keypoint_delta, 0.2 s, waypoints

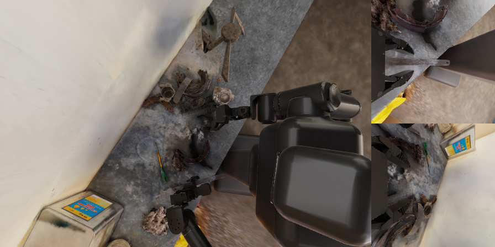R 78 917 171, -84 55 -4, -3 2 100, 94. L 72 1062 -184, 41 91 11, 28 0 -96, 51. Camera 1087, 0 99 16, 100 0 0

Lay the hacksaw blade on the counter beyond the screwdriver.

L503506502502500496500500504
